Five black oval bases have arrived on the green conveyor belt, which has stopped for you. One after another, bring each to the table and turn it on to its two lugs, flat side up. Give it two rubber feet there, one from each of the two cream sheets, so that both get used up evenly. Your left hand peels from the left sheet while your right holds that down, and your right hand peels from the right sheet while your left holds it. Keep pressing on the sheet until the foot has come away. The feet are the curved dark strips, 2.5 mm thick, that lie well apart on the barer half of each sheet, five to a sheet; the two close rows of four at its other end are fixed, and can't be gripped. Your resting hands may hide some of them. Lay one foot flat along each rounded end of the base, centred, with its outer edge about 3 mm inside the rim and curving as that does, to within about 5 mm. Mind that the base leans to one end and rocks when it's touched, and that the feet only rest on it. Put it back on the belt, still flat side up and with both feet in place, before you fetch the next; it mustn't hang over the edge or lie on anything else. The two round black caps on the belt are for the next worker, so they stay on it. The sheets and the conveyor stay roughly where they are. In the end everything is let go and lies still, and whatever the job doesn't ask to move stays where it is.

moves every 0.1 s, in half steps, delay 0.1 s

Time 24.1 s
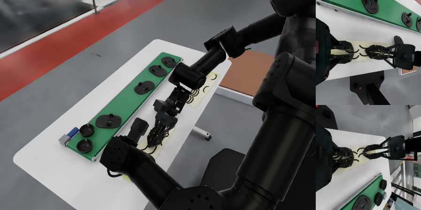C546 R492700376450569447428500569000e585623460 L487699363525588541586500448006e529609281

R506508501 L499496496
R506508501 L499492496
R506508501 L499482496
R506508501 L498476498
R506508501 L496468499
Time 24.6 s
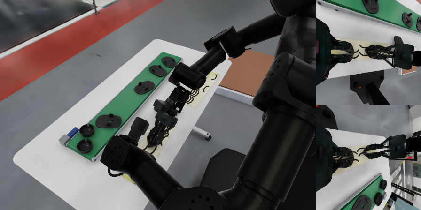C546 R492700376450569447428500569000e585623460 L487697362525588540586499449004e529608280

R506508501 L496462499
R506508501 L494460499
R506508501 L494464501
R506508501 L494470501
R506508501 L494478501
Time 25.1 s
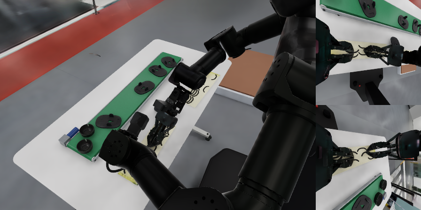C546 R492700376450569447428500569000e585623460 L488691362525588540586499449004e529605278

R506494501 L494472499
R506478501 L494460501
R502480502 L492468501
R490482500 L494484501
R492488501 L496492499
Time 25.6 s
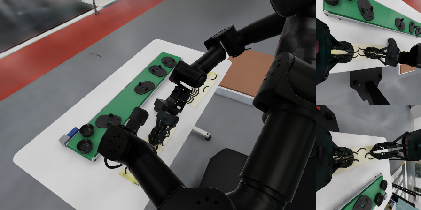C546 R494699376452570448428501569000e585623461 L487685362525588540586499449004e529603277

R492490499 L496494499
R494490499 L496494499
R494490499 L496494499
R494492499 L496494499
R496496499 L498496502
L498498502
hold
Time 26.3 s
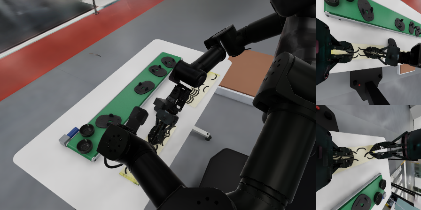C546 R493697376451570448428501569000e585622462 L487685362524588540586499449004e528602277

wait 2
R502470502500498500519 L506492513
R505442507502498498519 L514484528498500498497
R516442531504498501517 L519486537499502496497
R531462547504498501507 L519494537
R543480561505498497500 L519498535
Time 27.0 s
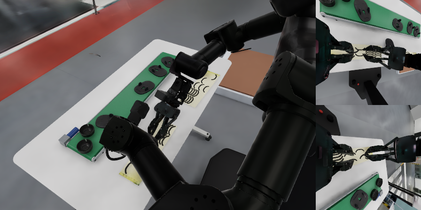C546 R495689378452570448427501568017e585619466 L489682366526588539586498449004e528604278

R544486557 L519498535499502496497
R543494559502498498500 L519498533
R547502560 L517498535
R531502537 L513500522
R531504537502498498500 L515500523498500498497
